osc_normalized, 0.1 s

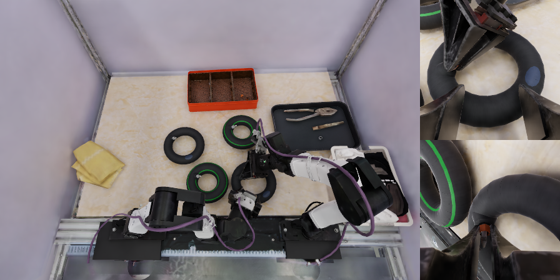R 195 -80 48, 16 70 -70, 20 -72 -67, 12. L 124 -100 54, 88 -47 -10, -47 -88 1, 65. Camera -160 10 979, 48 4 -88, 1 -100 -4

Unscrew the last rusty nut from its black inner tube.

[-0.011, 0.004, 0.003, -0.056, -0.226, 0.225, 1.00, 0.000, 0.000, 0.000, 0.000, 0.000, 0.000, -0.54]
